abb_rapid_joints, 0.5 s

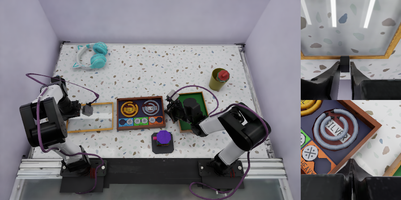R joints 34 94 21 46 -13 -6, 280 -68 29, 58 68 -45, 76 -65 -1, 0. L joints 19 93 53 -51 -1 104, 239 426 31, -3 0 -100, -100 -8 3, 16. Camera -170 24 964, 48 -1 -88, 0 -100 1
T_ROB_R: MoveAbsJ [34.4,93.6,20.7,45.8,-13.2,-6.3], vmax, fine, tool0;
T_ROB_R: g_MoveTo 0.0;
T_ROB_L: MoveAbsJ [19.2,93.2,53.2,-51.1,-0.6,104.5], vmax, fine, tool0;
T_ROB_L: g_MoveTo 16.0;

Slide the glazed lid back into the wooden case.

T_ROB_L: MoveAbsJ [18.6,91.7,55.4,-53.3,-0.6,104.4], vmax, fine, tool0;
T_ROB_L: g_MoveTo 0.0;
